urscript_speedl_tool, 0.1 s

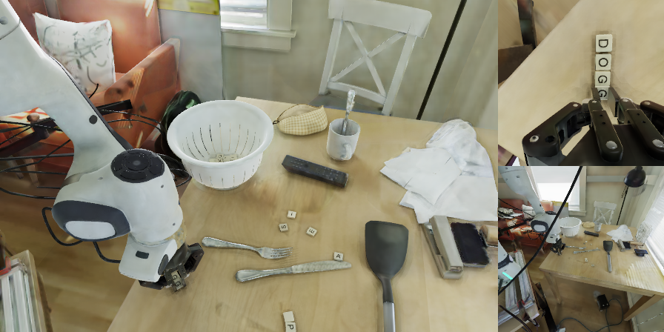R -167 665 347, -1 100 0, 85 1 52, 17. Camera 680, -2 69 72, 100 3 0

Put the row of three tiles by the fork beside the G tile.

speedl(in_tool([0.000, 0.000, 0.000, 0.00, 0.00, 0.00]), a=5)
rq_move(246)
